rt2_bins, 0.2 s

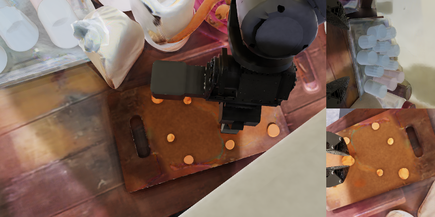R 263 -107 49, 0 0 -100, 91 -42 0, 19. L 370 333 184, 78 -23 -59, -26 -96 2, 92. Camera 162 49 835, 19 -7 -98, -35 -94 0

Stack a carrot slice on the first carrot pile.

0 129 126 126 128 128 128 216 128 128 128 128 128 128 0
